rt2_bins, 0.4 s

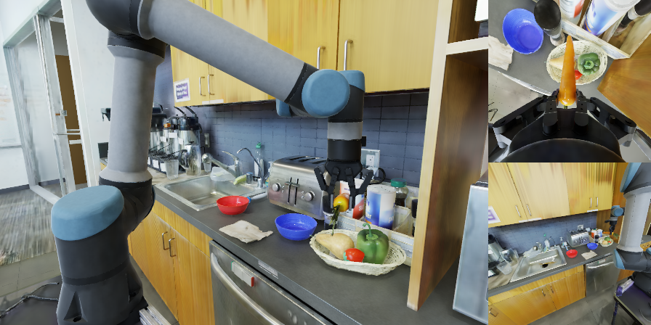R 501 -220 196, 0 -1 -100, 41 -91 1, 32. Camera -55 -538 416, 61 77 -19, 78 -63 -2

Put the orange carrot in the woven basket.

0 134 125 111 128 128 128 255
